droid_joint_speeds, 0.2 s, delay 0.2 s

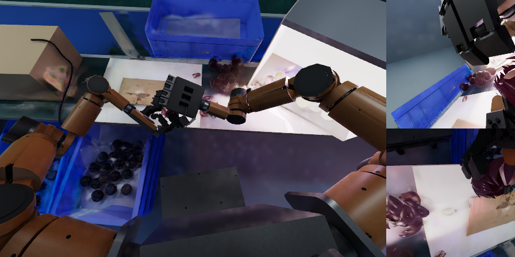R joints -11 88 135 55 -63 -67 -21, 536 138 142, 21 35 -91, -80 -47 -37, 36, tips -97 -78 145, -95 -112 145, -69 -129 147, -37 -90 42, -19 -109 35. L joints -133 -58 -64 64 -110 -102 16, 558 120 86, 67 -74 -4, -73 -67 14, 44, tips -95 72 151, -111 132 146, -78 141 146, -36 90 43, -18 109 35. Torso joints 361. Base. Head 20 45. Camera 186 70 742, 37 -6 -93, -14 -99 1

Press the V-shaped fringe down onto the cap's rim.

[-0.02, 0.02, 0.00, -0.05, -0.01, 0.01, 0.02, 0.77, 0.000, 0.000, 0.000, 0.000, 0.000, 0.000, 0.000, 0.000, 0.000, 0.000, 0.000, 0.000, 0.000, 0.000, 0.000, 0.00, 0.00, 0.00, 0.00, 0.00, 0.00, 0.00, 0.72, 0.000, 0.000, 0.000, 0.000, 0.000, 0.000, 0.000, 0.000, 0.000, 0.000, 0.000, 0.000, 0.000, 0.000, 0.000, 0.000, 0.000, 0.000, 0.00, 0.00, 0.00]
